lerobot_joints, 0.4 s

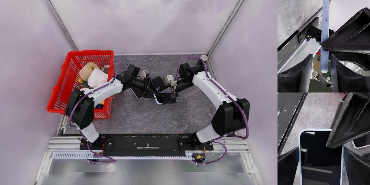R joints 15 91 75 -75 -67 -92, 226 -91 203, -25 88 -39, 96 29 3, 75. L joints -37 101 73 -18 50 -62, 246 -62 196, -9 -89 -45, 13 -46 88, 29. Camera -109 17 851, 49 3 -87, 1 -100 -3
{"right_j1.pos": 15.2, "right_j2.pos": 90.7, "right_j3.pos": 75.3, "right_j4.pos": -74.8, "right_j5.pos": -66.8, "right_j6.pos": -91.7, "right_grip.pos": 90, "left_j1.pos": -36.6, "left_j2.pos": 100.5, "left_j3.pos": 73.1, "left_j4.pos": -17.6, "left_j5.pos": 49.9, "left_j6.pos": -62.0, "left_grip.pos": 35}

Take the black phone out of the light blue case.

{"right_j1.pos": 15.2, "right_j2.pos": 90.7, "right_j3.pos": 75.3, "right_j4.pos": -74.8, "right_j5.pos": -66.7, "right_j6.pos": -91.8, "right_grip.pos": 41, "left_j1.pos": -38.1, "left_j2.pos": 102.6, "left_j3.pos": 75.1, "left_j4.pos": -17.8, "left_j5.pos": 50.1, "left_j6.pos": -61.6, "left_grip.pos": 33}
